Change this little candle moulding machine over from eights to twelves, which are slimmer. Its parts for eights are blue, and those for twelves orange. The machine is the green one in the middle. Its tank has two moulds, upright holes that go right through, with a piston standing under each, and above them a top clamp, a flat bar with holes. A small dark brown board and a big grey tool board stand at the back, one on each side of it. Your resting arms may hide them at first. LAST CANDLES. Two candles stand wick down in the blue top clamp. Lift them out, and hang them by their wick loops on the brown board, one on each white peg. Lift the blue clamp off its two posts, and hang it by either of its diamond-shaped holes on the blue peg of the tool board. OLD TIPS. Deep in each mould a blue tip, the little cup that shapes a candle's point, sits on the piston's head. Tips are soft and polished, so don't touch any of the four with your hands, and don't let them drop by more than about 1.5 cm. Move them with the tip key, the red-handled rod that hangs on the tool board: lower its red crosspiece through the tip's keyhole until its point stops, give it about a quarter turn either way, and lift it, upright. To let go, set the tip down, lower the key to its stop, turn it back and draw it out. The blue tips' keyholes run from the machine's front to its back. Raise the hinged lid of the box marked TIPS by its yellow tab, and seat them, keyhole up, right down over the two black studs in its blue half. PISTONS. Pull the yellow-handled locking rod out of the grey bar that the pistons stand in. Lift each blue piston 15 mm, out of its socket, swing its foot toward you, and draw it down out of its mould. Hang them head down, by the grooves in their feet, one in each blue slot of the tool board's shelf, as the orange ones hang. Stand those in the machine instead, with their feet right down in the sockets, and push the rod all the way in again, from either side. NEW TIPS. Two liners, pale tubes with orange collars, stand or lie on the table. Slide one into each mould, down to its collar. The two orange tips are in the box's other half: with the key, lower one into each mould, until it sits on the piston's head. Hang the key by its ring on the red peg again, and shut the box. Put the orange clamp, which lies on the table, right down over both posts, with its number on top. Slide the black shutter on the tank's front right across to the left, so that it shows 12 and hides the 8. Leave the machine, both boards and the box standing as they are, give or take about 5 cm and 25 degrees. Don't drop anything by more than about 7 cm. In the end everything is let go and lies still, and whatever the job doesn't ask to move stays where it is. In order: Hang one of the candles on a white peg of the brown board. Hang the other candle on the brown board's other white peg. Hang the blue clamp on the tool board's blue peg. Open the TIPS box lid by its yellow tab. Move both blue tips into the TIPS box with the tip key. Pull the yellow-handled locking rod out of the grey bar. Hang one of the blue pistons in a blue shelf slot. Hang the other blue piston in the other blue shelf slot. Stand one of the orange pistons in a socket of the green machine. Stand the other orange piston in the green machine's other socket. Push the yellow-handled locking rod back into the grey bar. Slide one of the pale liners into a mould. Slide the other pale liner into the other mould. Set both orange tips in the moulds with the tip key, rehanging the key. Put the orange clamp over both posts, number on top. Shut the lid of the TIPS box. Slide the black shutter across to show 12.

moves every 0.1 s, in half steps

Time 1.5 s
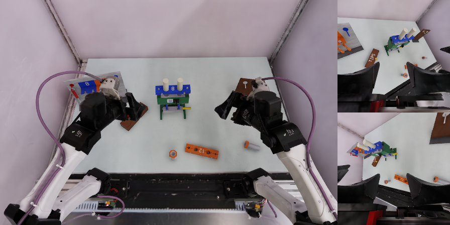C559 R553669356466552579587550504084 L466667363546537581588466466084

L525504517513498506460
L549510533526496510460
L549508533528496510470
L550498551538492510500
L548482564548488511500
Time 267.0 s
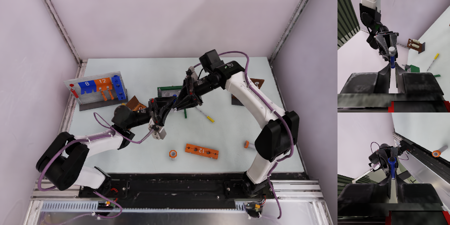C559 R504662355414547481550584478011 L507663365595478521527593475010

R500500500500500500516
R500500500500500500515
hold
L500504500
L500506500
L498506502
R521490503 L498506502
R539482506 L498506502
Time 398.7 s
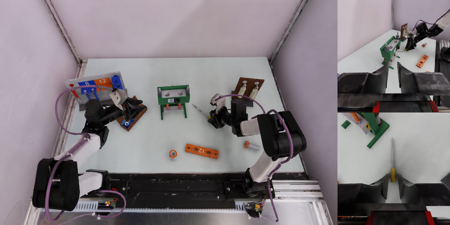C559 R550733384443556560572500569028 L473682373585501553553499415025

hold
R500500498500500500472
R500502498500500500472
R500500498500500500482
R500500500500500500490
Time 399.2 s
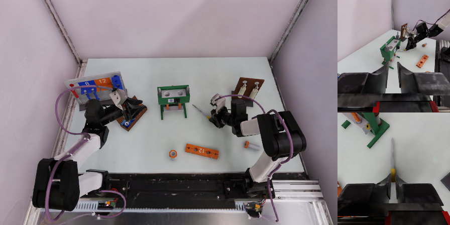C559 R550733383443556560572500569011 L473682373585501553553499415025

R500500500500500500490
R500500500500500500490
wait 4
R500486500
R500470500
R503460504508492497490
R503452510515486494490
R505456519529476490490
R508464527534468487490
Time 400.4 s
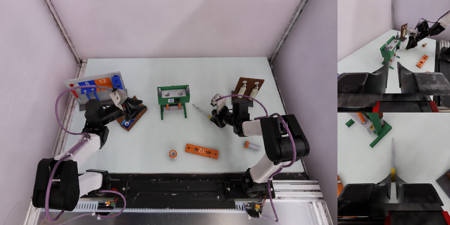C559 R551730383441555559568494573011 L473682373585501553553499415025

R507470531540462486490
R505470536544460485490
R502472538548458485490
R500472540549456487490
R500468542551456486490
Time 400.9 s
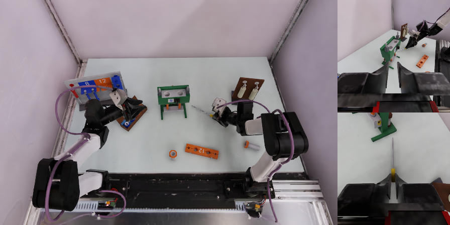C559 R554730385433549555549474583011 L473682373585501553553499415025

R501466544553456486490
R501466544553456486490
R500468540553456486490
R502470540551456486490
R501472536551454486490
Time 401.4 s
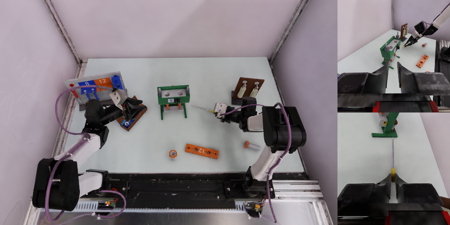C559 R555729390425542551529452583011 L473682373585501553553499415025

R503474532549454487490
R502480526544454485490
R497486519540456486490
R492488515538456486490
R483492507527466492490
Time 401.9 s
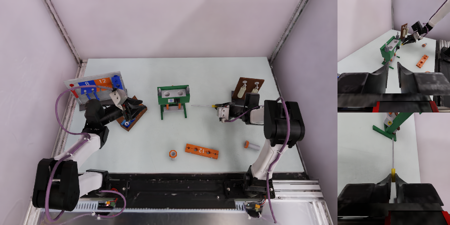C559 R557726396417537542502427568011 L473682373585501553553499415025

R480492501516476498490
R475494496506486501490
R473492498500490502490
R473494498499492504490
R471494498499492504490
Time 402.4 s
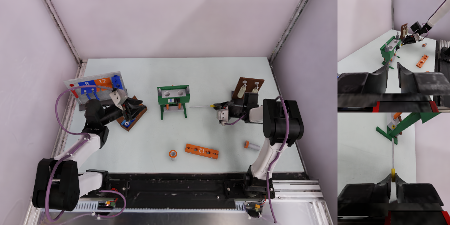C559 R555726396415536539496423564011 L473682373585501553553499415025

R478494501499494504490
R484496500
R488498500496498503490
R488498498494498503490
R488498498494498503490
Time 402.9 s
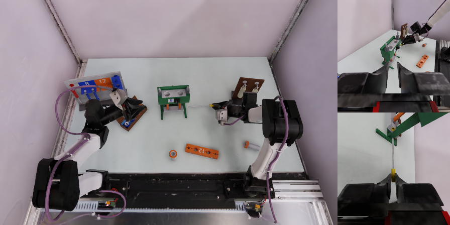C559 R553725396415536538495422562011 L473682373585501553553499415025

R490500498494498503490
R496498499
hold
hold
hold
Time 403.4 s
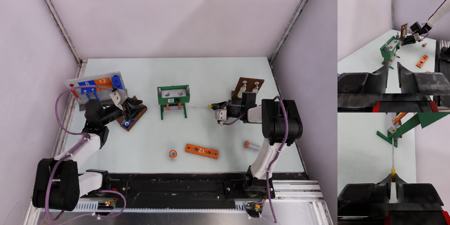C559 R552726396414536537496423564011 L473682373585501553553499415025

hold
hold
hold
hold
hold
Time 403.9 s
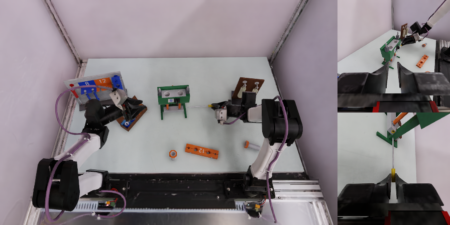C559 R552725396414536537496424564011 L473682373585501553553499415025

hold
R496500501
R490500501
R486500500
R482500499
R480500499
R482502499
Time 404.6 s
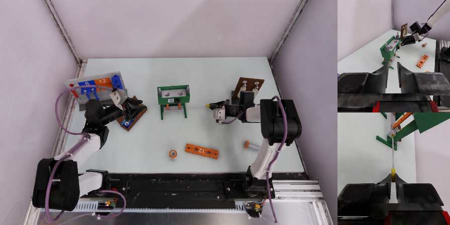C559 R549725396413534535496424564011 L473682373585501553553499415025

R490504500
R498508498502504498490
R504512497499506496490
R506512497499506496490
R505514495499506496490
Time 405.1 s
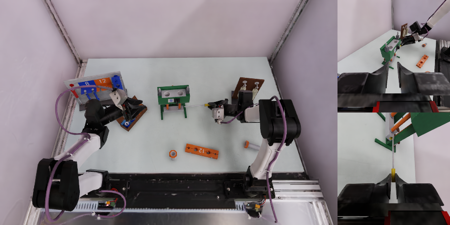C559 R547724396412533535496423564012 L473682373585501553553499415025

R505514495499506496490
R505514495499506496490
R504510497
R502504500
hold
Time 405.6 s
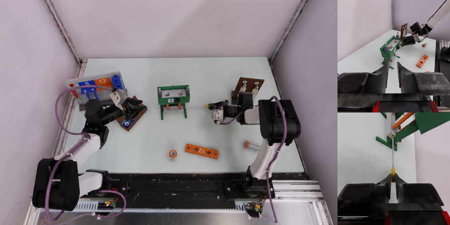C559 R548725395414535537497423564012 L473682373585501553553499415025

hold
hold
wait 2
R496498499
R492498499
R490500500
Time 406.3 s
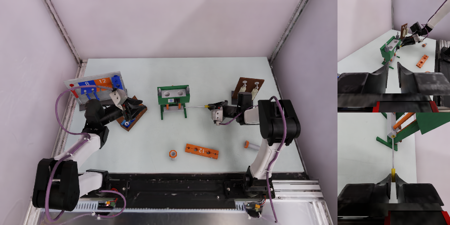C559 R547726395414535537496424564012 L473682373585501553553499415025

R488500502
R490498503
R490500503
R490500503
R490502501
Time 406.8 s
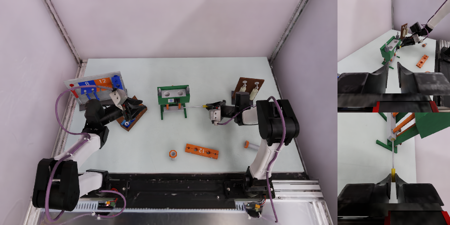C559 R545725395414535537496423564012 L473682373585501553553499415025

R494502503
hold
hold
R502502502
R502504502
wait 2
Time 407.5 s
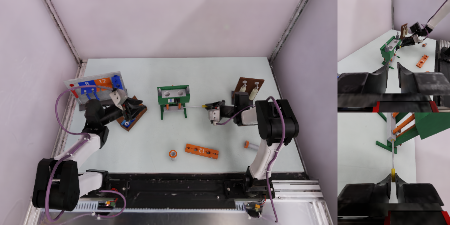C559 R544725395414535537496423564012 L473682373585501553553499415025

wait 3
R492500501
R484500498
R476500500
R471500498
R472500500
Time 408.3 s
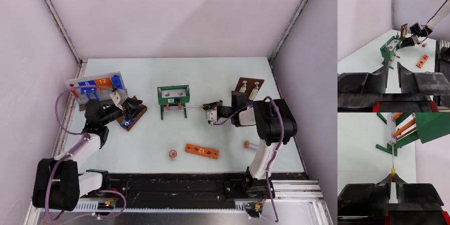C559 R541725395414535537496423564012 L473682373585501553553499415025

R472500500
R474500500
R478500499
R482500501
R484500500
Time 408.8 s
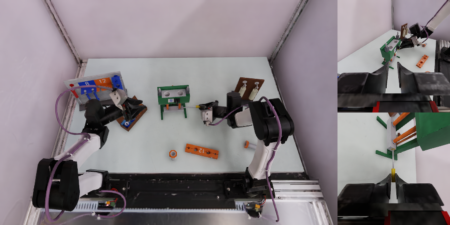C559 R536725395414535537496423564012 L473682373585501553553499415025

R484500500
R482502501
R488502500
R494502501
hold
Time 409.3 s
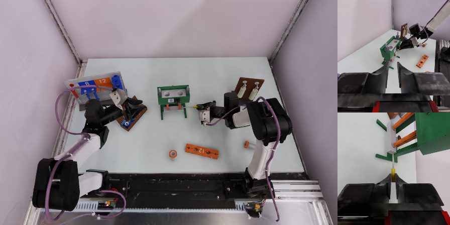C559 R533725394414535536496423564012 L473682373585501553553499415025

hold
hold
R492500501
R484500500
R476500500
R473500498
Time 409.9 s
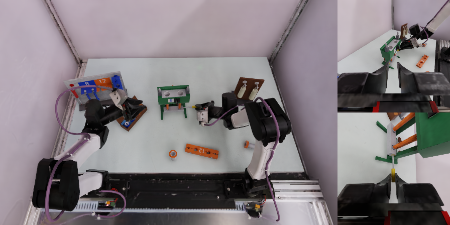C559 R531725394414535537496423564012 L473682373585501553553499415025

R471500498
R474500500
R472500500
R472500500
R472500500
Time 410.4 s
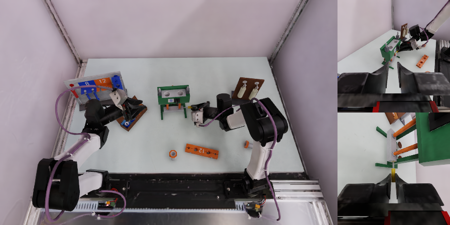C559 R526725394414535537496423563012 L473682373585501553553499415025

R476500502
R478500501
R478500501
R476500502
R476500502
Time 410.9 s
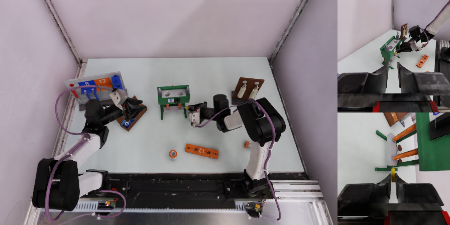C559 R523725393414535538496422563012 L473682373585501553553499415025

R480500503
R484500502
R488500504
R490500503
R490500503
R490500503
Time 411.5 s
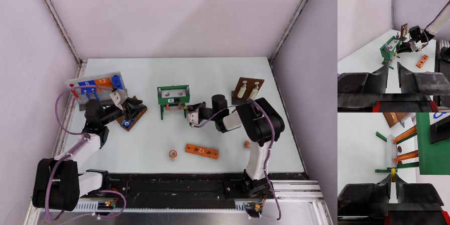C559 R521725393414535538496422563012 L473682373585501553553499415025

R492500503
R496500503
hold
hold
hold
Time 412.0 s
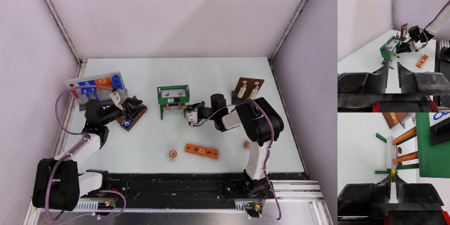C559 R520725394414535537496423564012 L473682373585501553553499415025

hold
hold
hold
R500500500500500500514 L511516476497502507532
R500500500500500500511 L521530452494504513532
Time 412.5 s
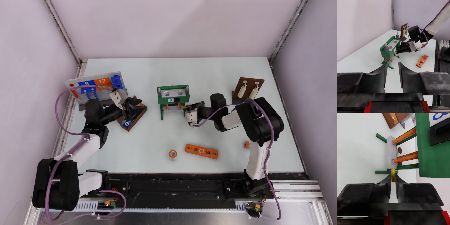C559 R520726393414536537496424564017 L473682372585502553553500415044

R500500500500500500510 L528542433489504518524
R500496502 L533552420487504522500
R501492504 L531566423482504525500
R501492504 L524576430480500525500
R514486498 L522582432476500528500
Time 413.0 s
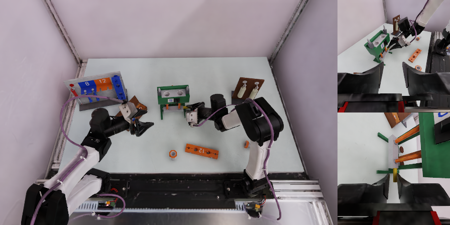C559 R520726393414537536496425566022 L481687358587512548548502412057

R529480492 L520584430478498528500
R538476484 L518578433480498527500
R547468475503498504500 L518576431480498529500
R549460464501496506500 L516574433480496529500
R543460461499494506500 L515572435482496529500
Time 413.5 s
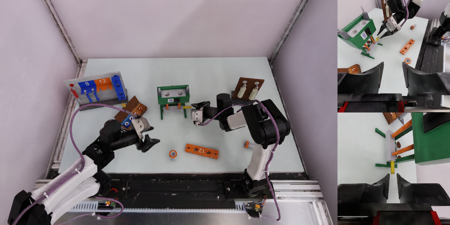C559 R526724393415536539498424565022 L487695345586526543544501410057

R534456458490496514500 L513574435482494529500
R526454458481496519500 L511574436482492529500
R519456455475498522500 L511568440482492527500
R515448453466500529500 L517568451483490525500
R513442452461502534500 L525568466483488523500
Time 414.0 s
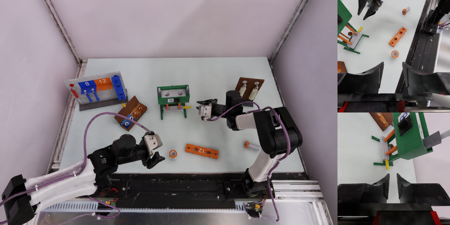C559 R532714391413530539507428570022 L492705330584542536538502408057

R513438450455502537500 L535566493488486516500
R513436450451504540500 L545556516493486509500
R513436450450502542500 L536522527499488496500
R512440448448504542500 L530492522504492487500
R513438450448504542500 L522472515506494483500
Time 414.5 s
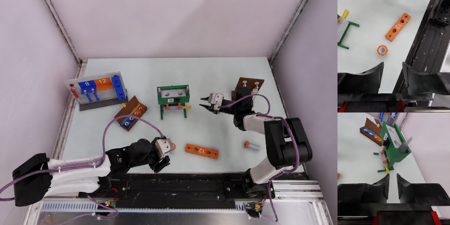C559 R534701387409519538525450583022 L497718328575555535542501409057

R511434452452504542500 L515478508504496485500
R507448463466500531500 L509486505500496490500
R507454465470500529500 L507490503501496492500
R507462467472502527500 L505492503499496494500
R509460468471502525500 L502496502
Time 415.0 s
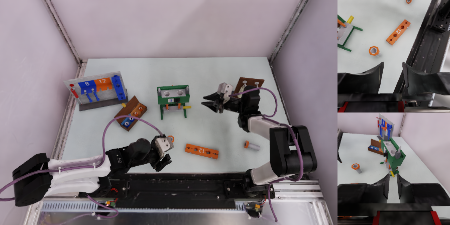C559 R536690382408509539536479591022 L499715330578551538544500410057

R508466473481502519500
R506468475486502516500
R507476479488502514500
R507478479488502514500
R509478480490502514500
